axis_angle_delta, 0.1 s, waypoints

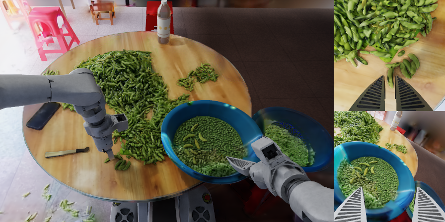R 363 -259 231, 76 2 -65, 34 -86 37, 119. L 459 217 33, 0 0 -100, -89 -45 0, 24. Camera 37 20 825, 63 -4 -77, -3 -100 3

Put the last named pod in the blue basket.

right gripper: 11.9
left position: 0.0 -0.1 -1.1; rotation: 0.06 0.47 -0.88 0.7; gripper: 2.5
